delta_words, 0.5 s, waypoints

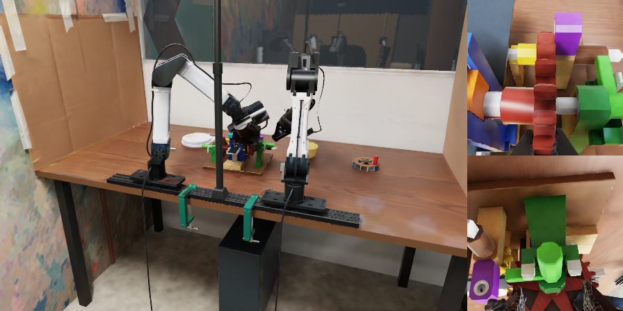R 174 428 1314, -55 82 15, -32 -4 -95, 31. L 68 444 1311, 24 61 76, 95 -1 -30, 11. Camera 575, 0 36 93, 100 0 0

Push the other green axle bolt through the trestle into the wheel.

R right 28 up 19 near 8 tipaway 5 ccw 12 tipright 9 open 1 L left 3 down 7 near 2 tipaway 5 tipright 1 close 11
